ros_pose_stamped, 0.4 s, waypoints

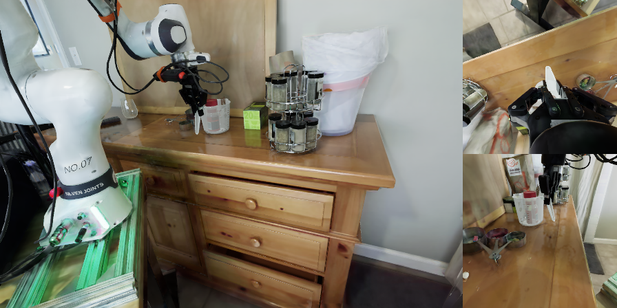R 347 253 110, 9 6 -99, -50 86 0, 28. Camera 217 -590 350, 25 85 -46, 94 -32 -10
pose: {position: {x: 0.3466, y: 0.2525, z: 0.1102}, orientation: {x: -0.260, y: 0.964, z: 0.016, w: 0.052}}
gripper: {position: 0.0285}

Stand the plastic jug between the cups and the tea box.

pose: {position: {x: 0.3538, y: 0.2539, z: 0.1063}, orientation: {x: -0.261, y: 0.963, z: 0.016, w: 0.069}}
gripper: {position: 0.0000}
